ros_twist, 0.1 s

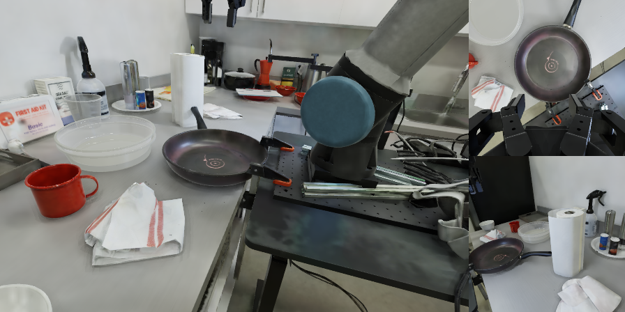R 345 -23 390, 3 0 -100, -59 -81 -2, 57. Camera 164 557 351, 17 -87 -46, -97 -24 9

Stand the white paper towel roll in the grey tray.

twist: {linear: {x: 0.139, y: -0.241, z: -0.030}, angular: {x: -0.10, y: -0.18, z: 0.68}}
gripper: {position: 0.056}
